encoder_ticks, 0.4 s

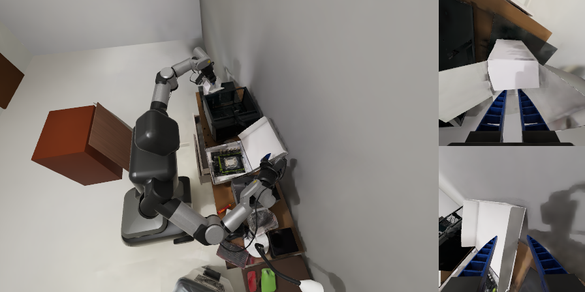R joints -58 -50 27 -79 89 -46 80, 612 -82 216, 60 70 -39, 63 -72 -31, 66. L joints -63 97 -52 -52 -88 -78 89, 387 664 179, 23 23 -95, -44 89 11, 23. Camera 219 -460 1120, 10 50 -86, 98 -20 0
1383,1477,2353,1147,3060,1529,2955,66,1330,3146,1460,1460,1051,1161,3066,23

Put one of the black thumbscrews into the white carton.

1383,1477,2353,1147,3060,1529,2955,66,1335,3309,1472,1234,1135,1125,2995,23
